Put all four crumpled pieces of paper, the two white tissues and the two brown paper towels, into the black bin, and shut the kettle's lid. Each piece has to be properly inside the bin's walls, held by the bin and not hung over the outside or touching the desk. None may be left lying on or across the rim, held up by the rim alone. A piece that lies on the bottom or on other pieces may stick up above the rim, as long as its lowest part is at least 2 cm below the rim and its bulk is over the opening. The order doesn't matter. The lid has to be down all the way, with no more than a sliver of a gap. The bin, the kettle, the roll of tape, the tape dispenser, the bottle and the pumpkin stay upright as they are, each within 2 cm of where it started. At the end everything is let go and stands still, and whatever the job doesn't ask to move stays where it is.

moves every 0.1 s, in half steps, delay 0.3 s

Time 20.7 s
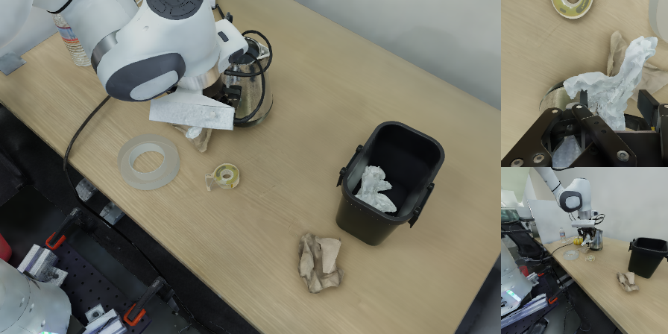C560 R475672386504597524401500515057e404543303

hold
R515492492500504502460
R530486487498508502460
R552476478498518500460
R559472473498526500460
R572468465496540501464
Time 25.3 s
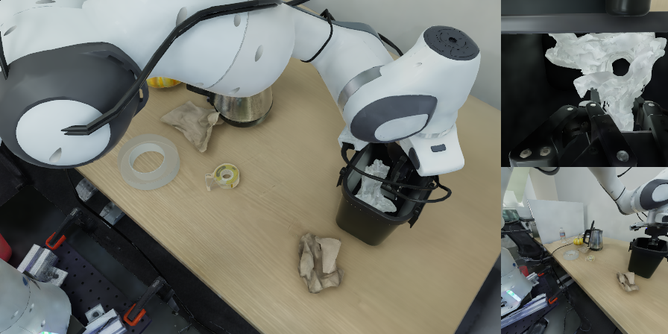C560 R564682346507600494558501582035e452572322

R498522502502498500519
R495518503502498500519
R491514503500500500519
R489512504498500498513
R486506502498500498505
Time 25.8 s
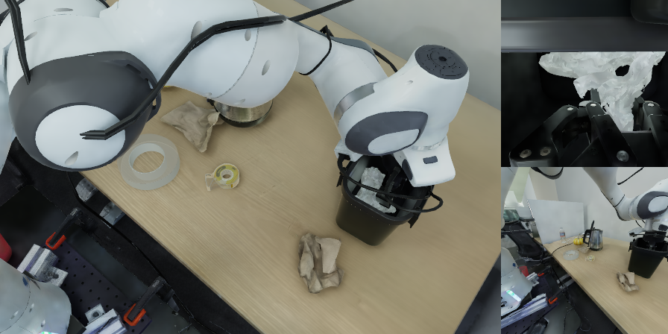C560 R564689346507600495557500582038e453575323

R480502497
R477498492
R479498493
R487498494
R494498497
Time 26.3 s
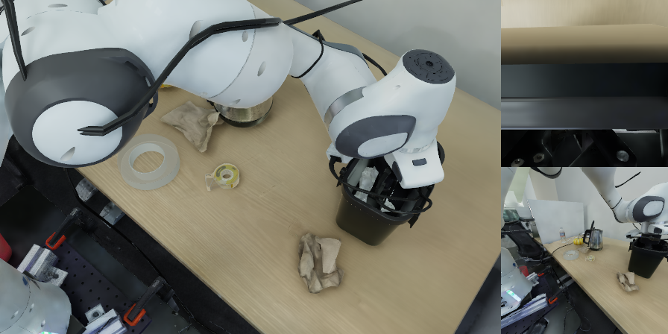C560 R561691346507600495557500582056e452574323

hold
hold
hold
hold
hold
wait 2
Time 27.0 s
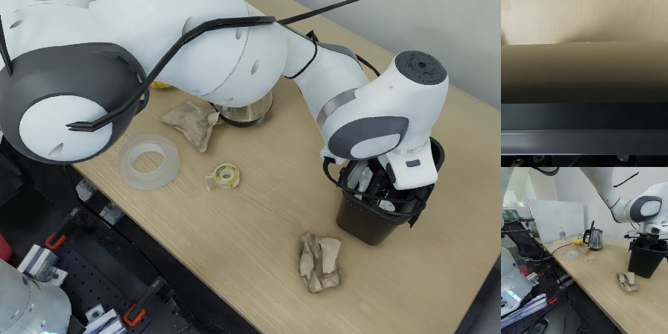C560 R559691346507600495557500582056e451572323

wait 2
R507500493
R515500484
R519500481
R521502483
R513502492502500502510
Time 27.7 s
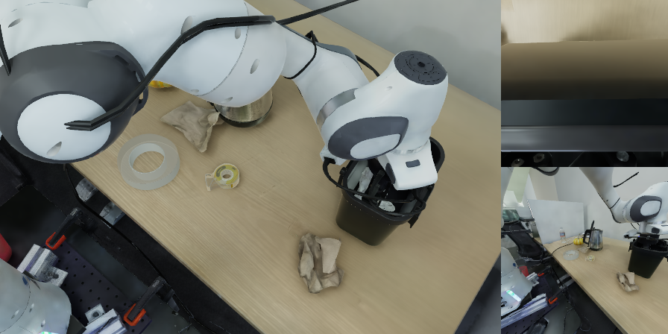C560 R559691345508600495557500582056e451572323

R509502495502500502510
R506500501502500502514
R505498505502500500506
R505484509502500500507
R503470507
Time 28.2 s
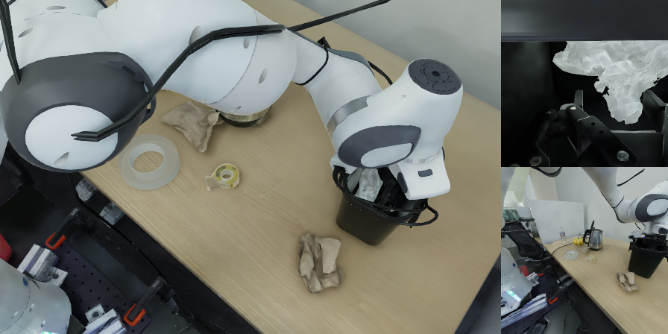C560 R563691341507600494557500582066e453573322

R499450508
R499440506
R499446504
R500458502
R500482502
